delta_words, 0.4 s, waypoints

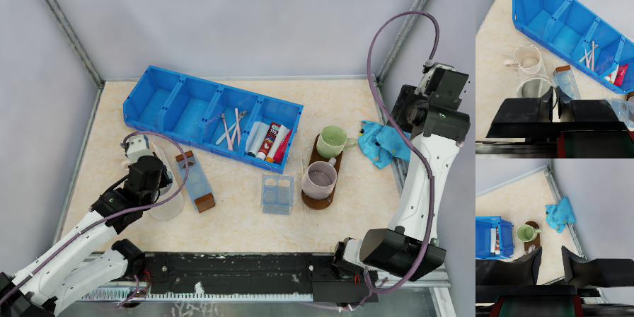R 408 649 467, 27 68 68, 92 1 -38, 45. L -243 789 415, -6 47 88, 96 -22 18, 7. Camera 964, -2 87 49, 100 3 0

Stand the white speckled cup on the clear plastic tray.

R right 0 tipaway 0 L left 6 down 45 tipnear 2 ccw 3 tipleft 3 close 7
